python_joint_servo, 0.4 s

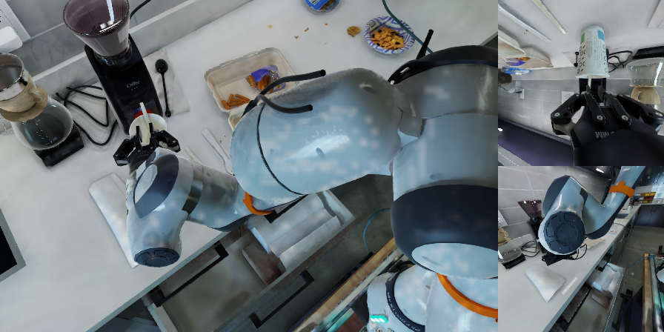R joints 24 16 11 -124 -103 123 137, 628 231 151, 86 -37 -35, 40 92 -1, 22. Camera 149 327 836, 34 -29 -89, -63 -77 0
arm.servo_j([0.416, 0.282, 0.195, -2.171, -1.802, 2.149, 2.396])
arm.gripper.move(0.022)

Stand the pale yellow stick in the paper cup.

arm.servo_j([0.359, 0.093, 0.203, -2.272, -1.459, 2.455, 2.061])
arm.gripper.move(0.021)
